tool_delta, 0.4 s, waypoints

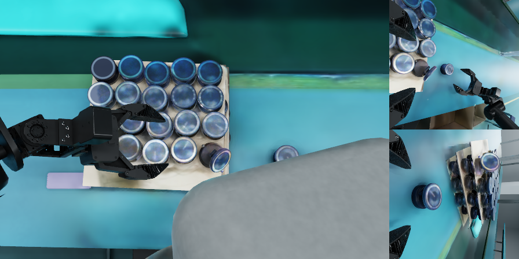R 290 909 78, -80 38 46, 50 0 87, 92. L -55 686 110, 79 62 7, 9 0 -100, 80. Camera 948, 0 98 19, 100 0 0

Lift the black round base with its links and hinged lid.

R497499575500500500488 L500500500500500500501
